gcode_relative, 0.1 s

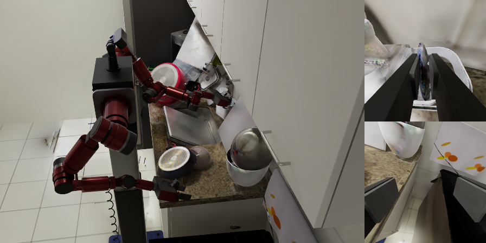R 285 -432 282, 92 1 -40, 14 -95 29, 77. L 689 344 291, 82 36 -45, 36 -93 -8, 11. Camera 109 -1553 1459, 12 82 -56, 99 -14 0

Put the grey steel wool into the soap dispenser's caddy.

T2 G91 G1 X1.0 Y0.2 Z-3.3 A-0.4 B1.2 C0.4 S5.5
